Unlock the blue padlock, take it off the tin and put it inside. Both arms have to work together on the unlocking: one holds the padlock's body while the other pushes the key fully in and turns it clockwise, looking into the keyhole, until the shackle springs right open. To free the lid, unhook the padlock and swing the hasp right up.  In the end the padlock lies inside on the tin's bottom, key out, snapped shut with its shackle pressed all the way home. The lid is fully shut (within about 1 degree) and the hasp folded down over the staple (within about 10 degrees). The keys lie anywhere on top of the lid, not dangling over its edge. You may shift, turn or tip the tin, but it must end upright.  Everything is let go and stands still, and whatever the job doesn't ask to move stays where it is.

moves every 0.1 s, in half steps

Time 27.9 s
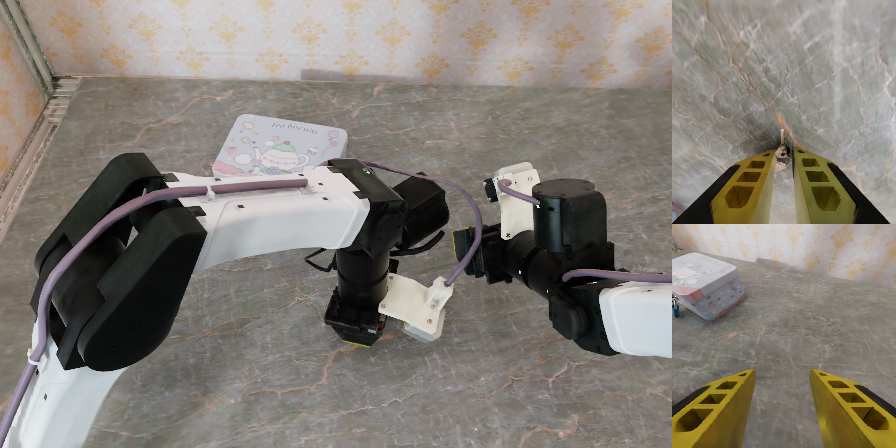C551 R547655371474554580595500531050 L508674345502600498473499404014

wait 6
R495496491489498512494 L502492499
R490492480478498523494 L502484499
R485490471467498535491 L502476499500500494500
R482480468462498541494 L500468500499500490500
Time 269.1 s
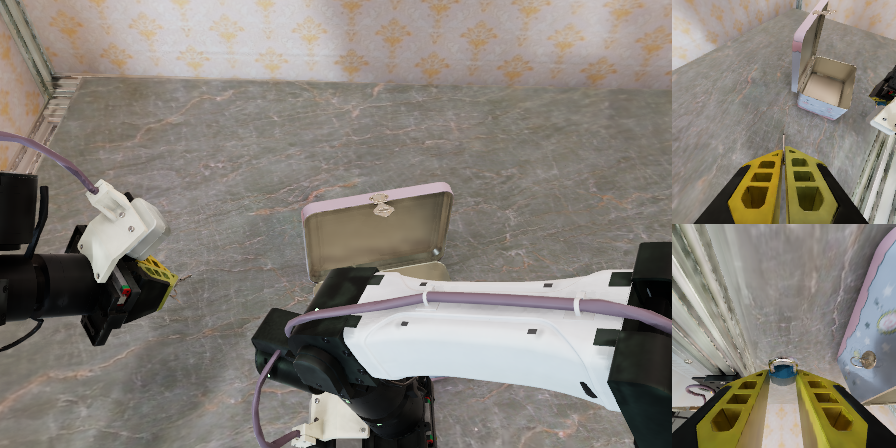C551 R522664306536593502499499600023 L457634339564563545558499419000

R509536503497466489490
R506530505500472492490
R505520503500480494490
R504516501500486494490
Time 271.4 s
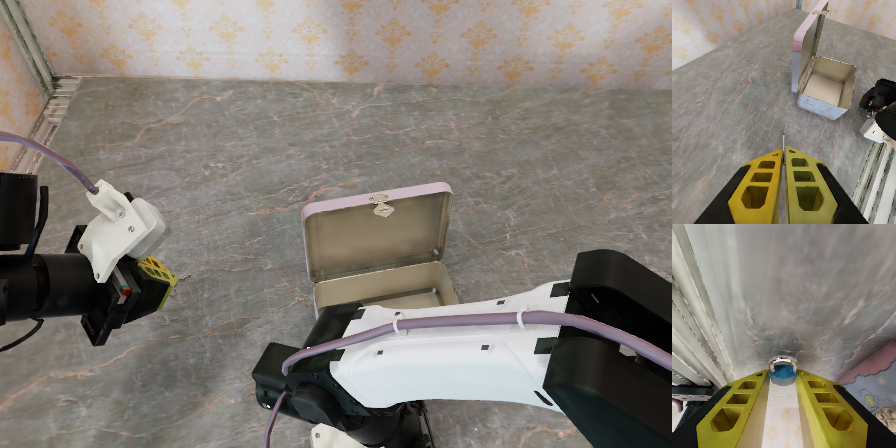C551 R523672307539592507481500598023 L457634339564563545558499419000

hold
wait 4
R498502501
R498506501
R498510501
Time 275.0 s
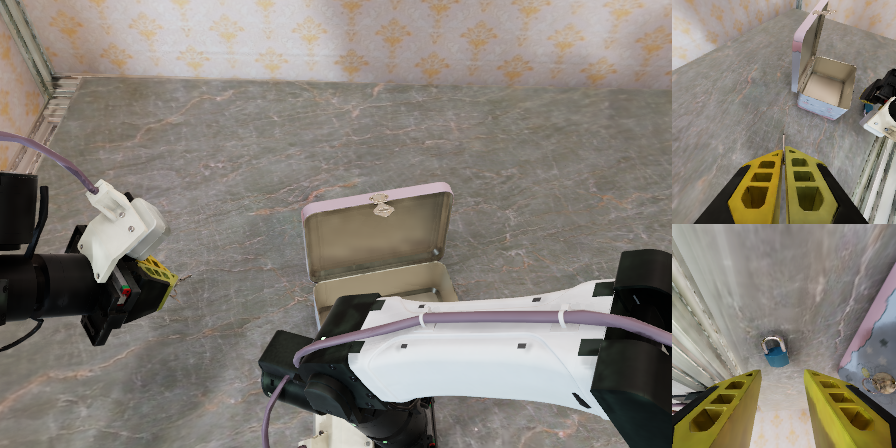C551 R524669307534594508500492600041 L457634339564563545558499419000

R500480492512554526507
R492484494513556529506
R485484498516556533500
R482484501517556535500
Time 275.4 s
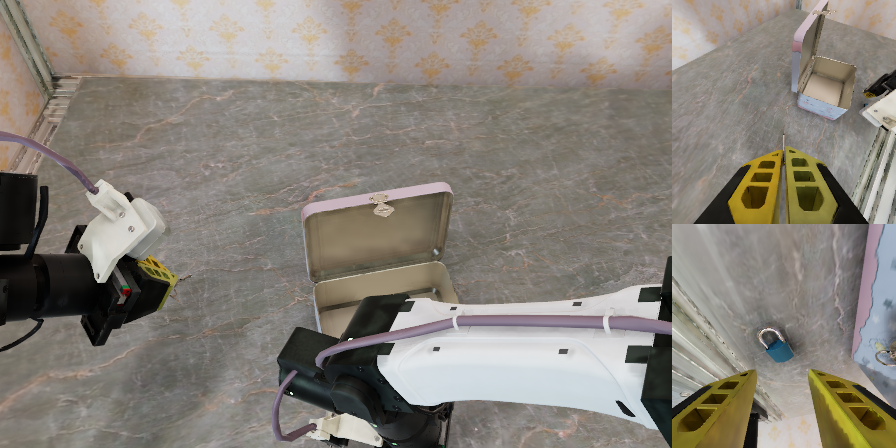C551 R525668306528596507524486596048 L457634339564563545558499419000

R480484502517556535500
R478482504517556537505
R476482505519556536505
R476482505519556536505
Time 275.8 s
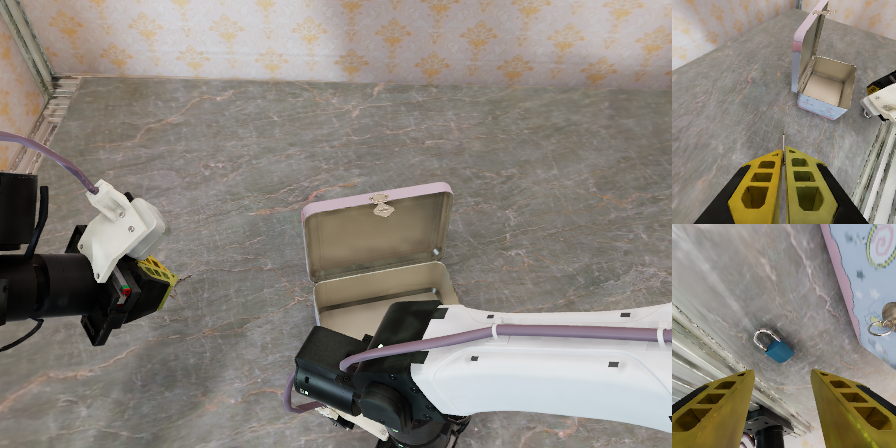C551 R525668305519598509547483586053 L457634339564563545558499419000

R475482506519556536500
R473484506519556536500
R473482508520556538500
R473482508520556538505
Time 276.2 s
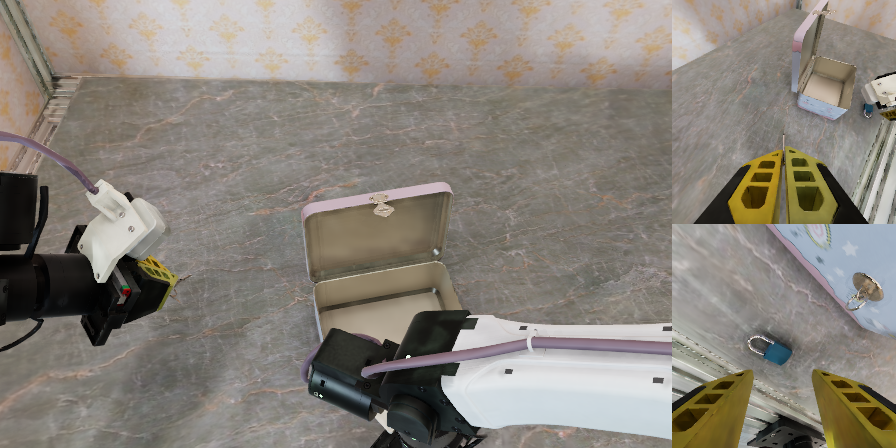C551 R525668305512598513569482570056 L457634339564563545558499419000

R473480508522554537505
R471484509522554537500
R472486513524554537500
R474492516523552535500
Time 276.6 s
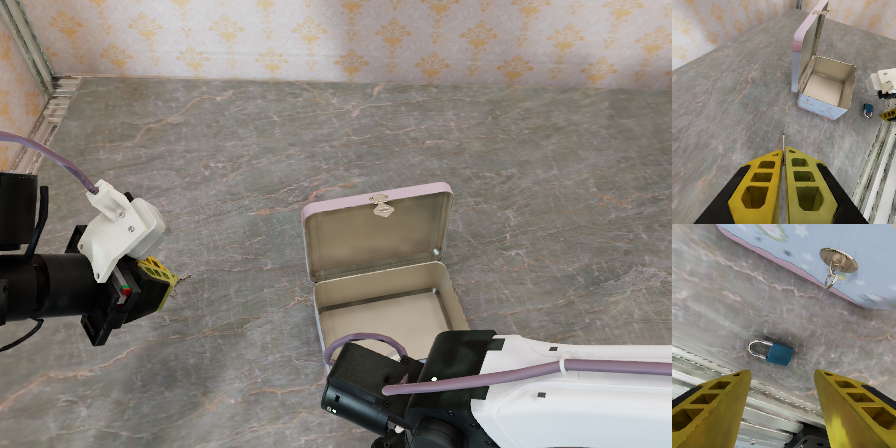C551 R525669304505598518585486551060 L457634339564563545558499419000

R474494518523548535500
R474492518522540531500
R474492518522540531500
R470492519523540533500
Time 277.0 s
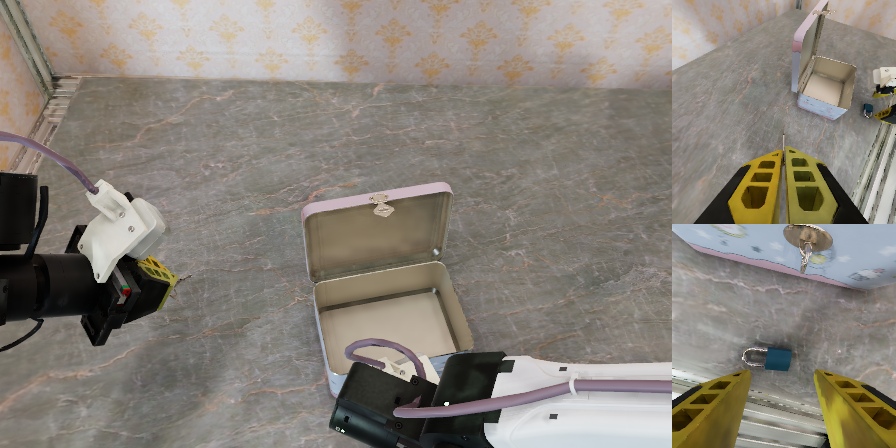C551 R525672304502597524594490534060 L457634339564563545558499419000

R472490519522538531500
R472484519518528526500
R472478519515518523500
R476478518512512519500
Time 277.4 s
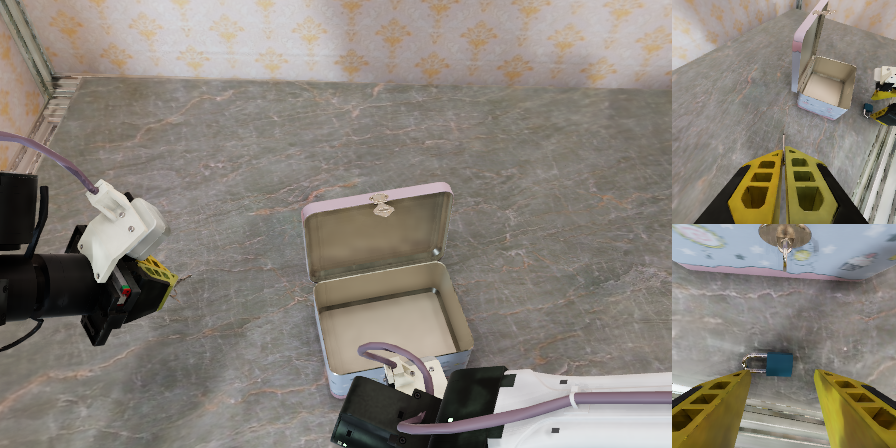C551 R524673304500596528597493522060 L457634339564563545558499419000

R479478515512508517500
R481478514509506516500
R481478512508504514500
R483482512508504512500
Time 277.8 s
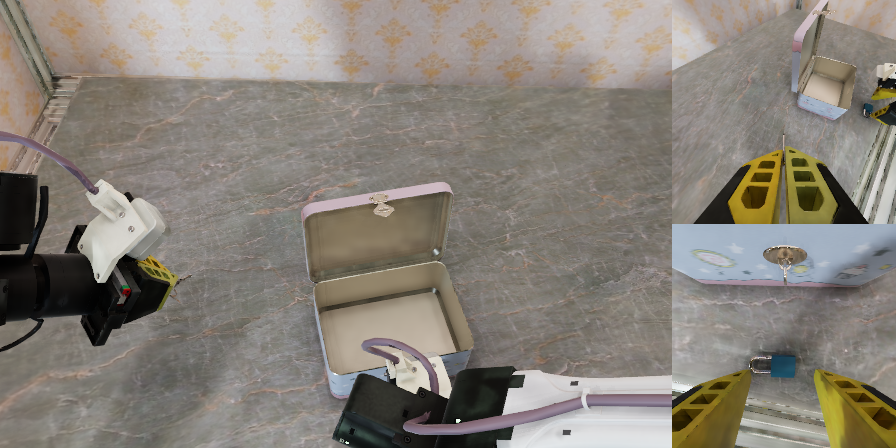C551 R523671305496595531598497520060 L457634339564563545558499419000

R488488508504502507500
R491494505
R494496502
R496496501
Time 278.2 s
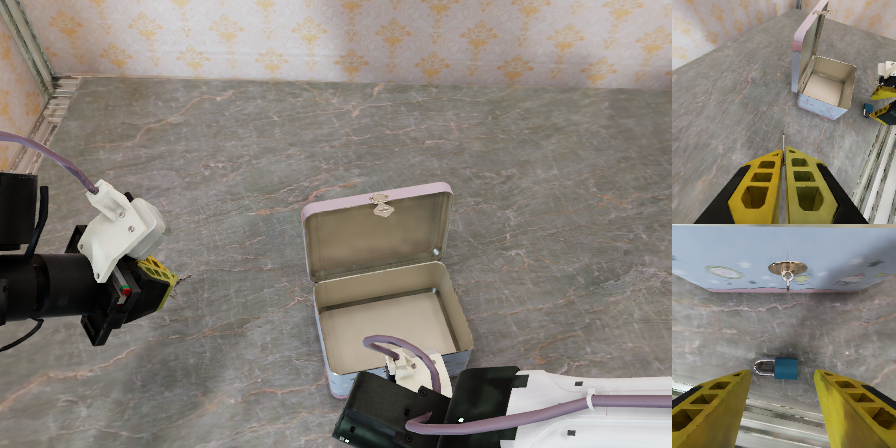C551 R522671306495595532598499519060 L457634339564563545558499419000

R496496501
R496496501
R496498501
R496498501
R496498501
R496498501
R496498501
R496498501
R496498501
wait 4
R496504499
R494510500500502500500
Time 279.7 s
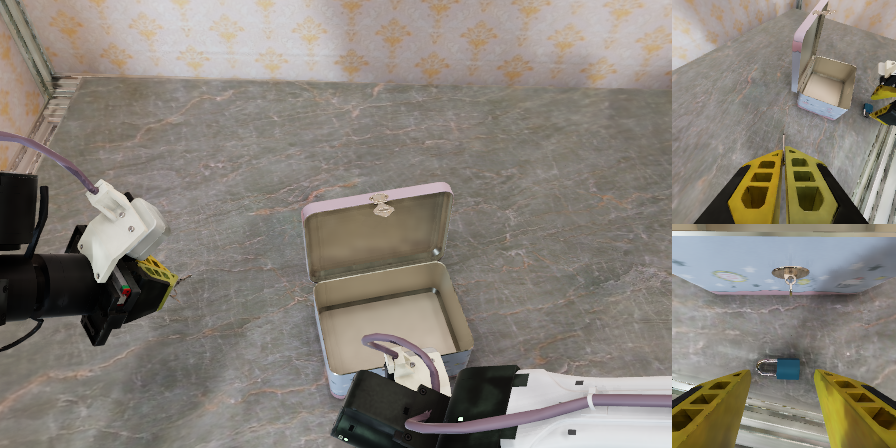C551 R521670306494594533598499519060 L457634339564563545558499419000

R493512498
R493516498
R495522497499504498500
R499524498499506496500
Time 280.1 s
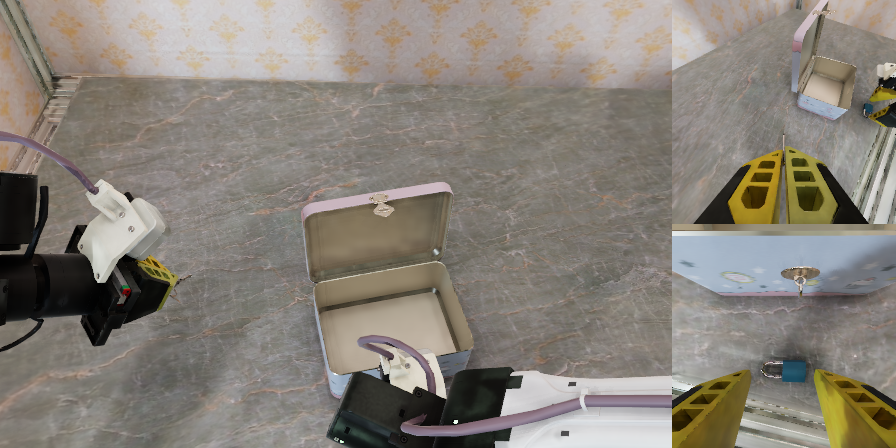C551 R520671306493594533598501519060 L457634339564563545558499419000

R501524498
R504524499
R506526498
R508528498
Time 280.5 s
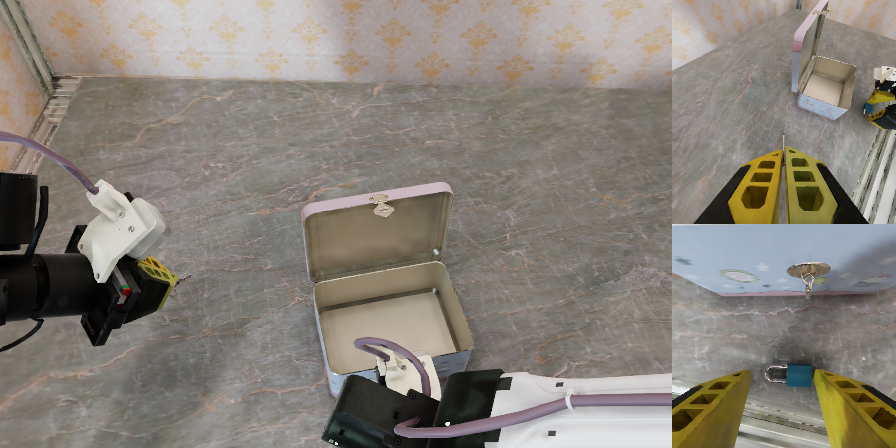C551 R519672307492594533598501518060 L457634339564563545558499419000

R511530497
R515528495500502494500
R517526493498502494500
R520526492498502492500
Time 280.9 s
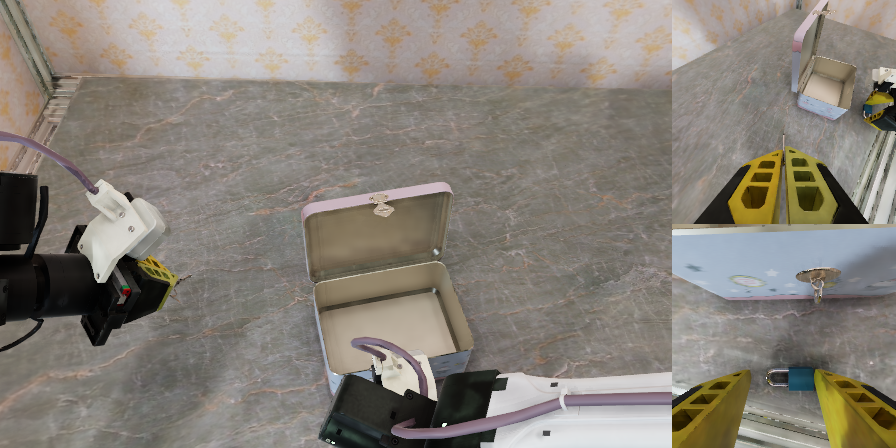C551 R517673307491594534598503518060 L457634339564563545558499419000

R522526491497502490500
R524526491497502490500
R524526491497502490500
R520522492498502492500
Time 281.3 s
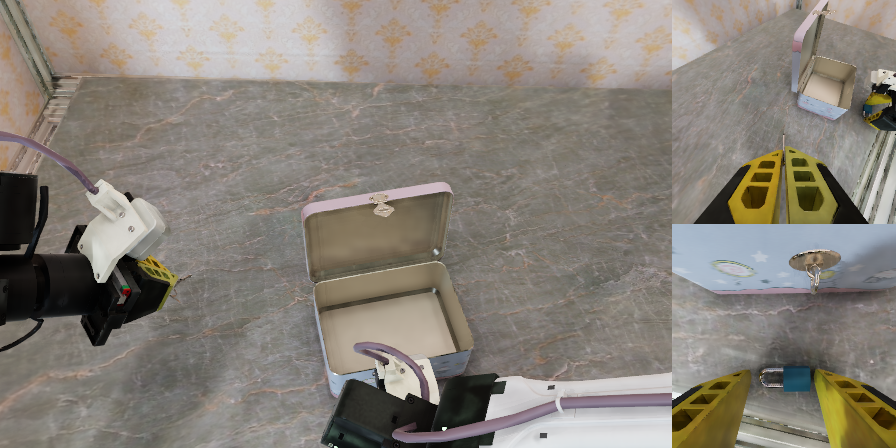C551 R519674307493594533598501518060 L457634339564563545558499419000

R513514496
R500500500500500500500
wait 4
R500498500
R500498500500500500495
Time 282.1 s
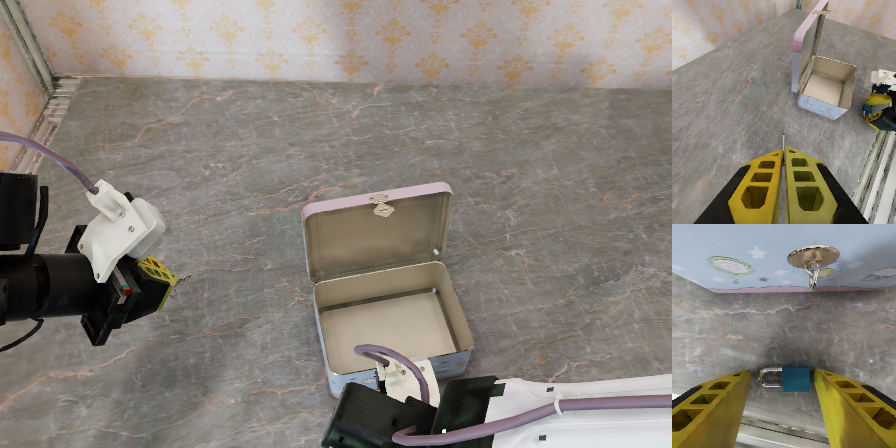C551 R519674307493594534598501518059 L457634339564563545558499419000

R500498500500500500495
R500498500500500500490
R500498500500500500490
R500498500500500500490
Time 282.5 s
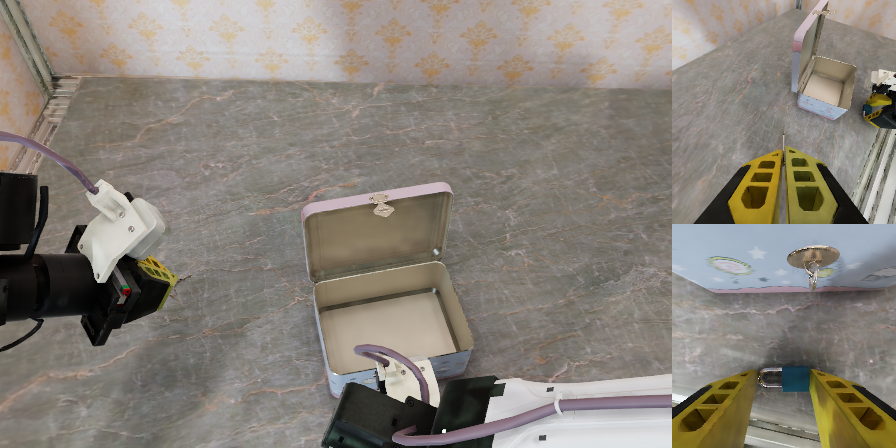C551 R519674307493594534598501518047 L457634339564563545558499419000

R500498500500500500490
R500498500500500500495
R500498500500500500495
R500498500500500500495
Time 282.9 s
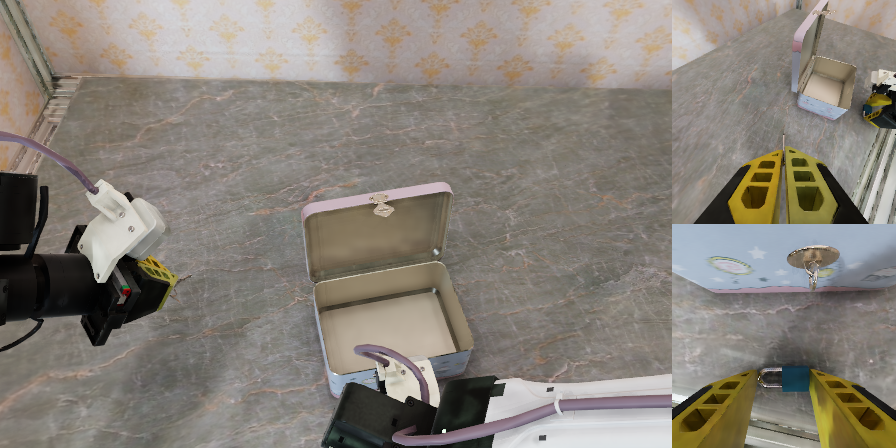C551 R519674307493594534598501518047 L457634339564563545558499419000

R500498500500500500505
R498498501500500500490
hold
hold
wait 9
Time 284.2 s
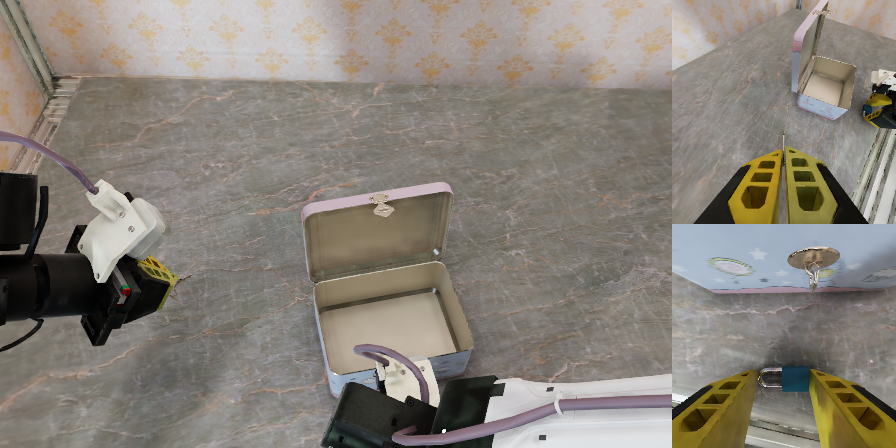C551 R519674307493594534598501518047 L457634339564563545558499419000

hold
hold
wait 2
R496472499
R492442500
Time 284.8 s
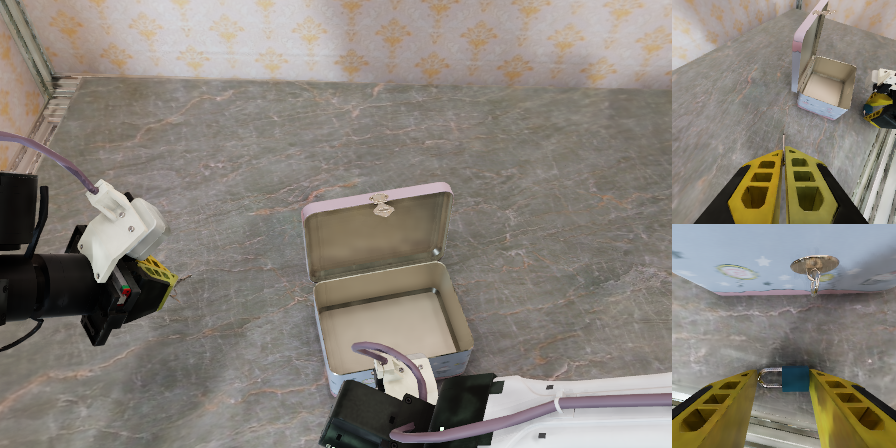C551 R518673307493594534598501518047 L457634339564563545558499419000

R492442500
R493430498
R499424496499498498490
R499430496
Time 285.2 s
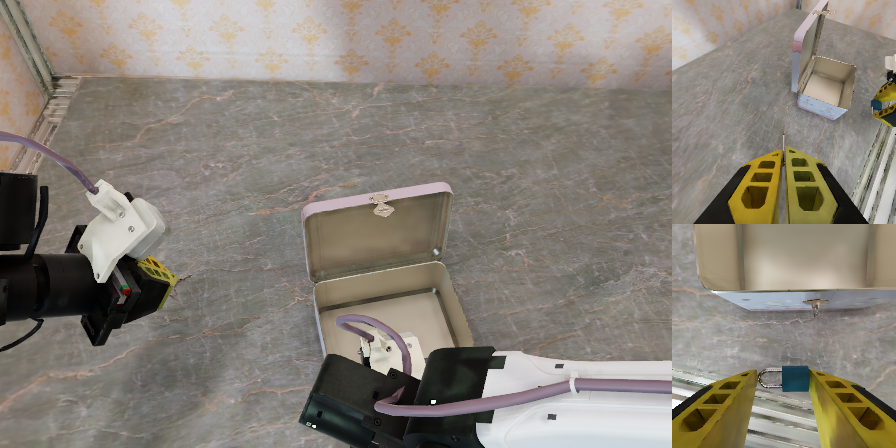C551 R514662308492594534598502518047 L457634339564563545558499419000

R494424500500496500490 L509504489505490496500
R492424502499492496490 L518508478510480493500
R487422504499490496490 L523512472514474492500
R481420508499488496490 L517510480515464489500
